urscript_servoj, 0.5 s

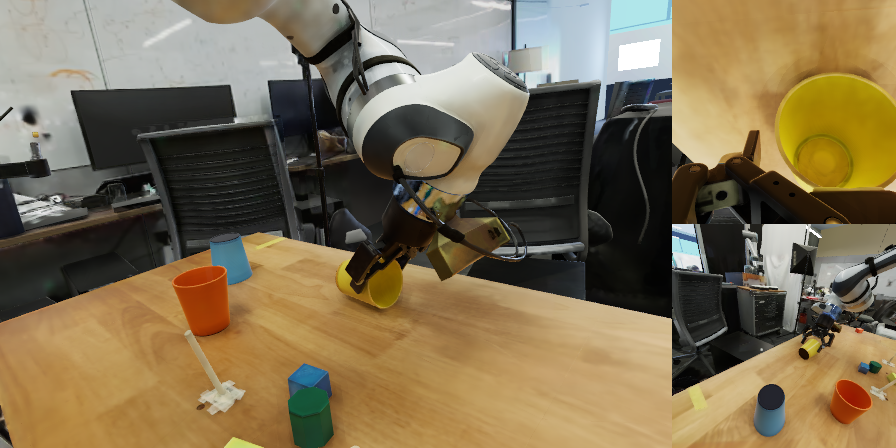R joints -36 58 31 -80 10 122 -113, 698 -27 35, -1 59 -81, -100 -1 0, 88. Camera 299 -441 291, 60 75 -27, 75 -65 -12
servoj([-0.6220, 1.0142, 0.5417, -1.3945, 0.1830, 2.1380, -1.9648])
rq_move(0)

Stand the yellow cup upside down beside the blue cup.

servoj([-0.2949, 0.7845, 0.2836, -1.5810, -0.1329, 2.3323, -1.5791])
